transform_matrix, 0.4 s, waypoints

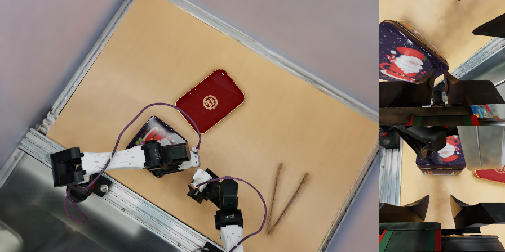R 201 -51 77, 10 87 -48, 99 -11 0, 59. L 179 70 91, 1 -22 -97, -74 -65 14, 26. Camera 183 -42 1485, 12 8 -99, 52 -85 0
right matrix: 0.049 0.994 0.097 0.201 0.474 -0.109 0.874 -0.051 0.879 0.003 -0.476 0.077; gripper: 0.059
left matrix: 0.669 -0.743 0.009 0.179 -0.723 -0.654 -0.224 0.070 0.173 0.143 -0.974 0.091; gripper: 0.026

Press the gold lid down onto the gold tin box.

right matrix: 0.052 0.994 0.095 0.201 0.471 -0.108 0.875 -0.051 0.880 -0.001 -0.474 0.076; gripper: 0.060
left matrix: 0.666 -0.736 0.122 0.206 -0.713 -0.676 -0.188 0.073 0.221 0.038 -0.975 0.097
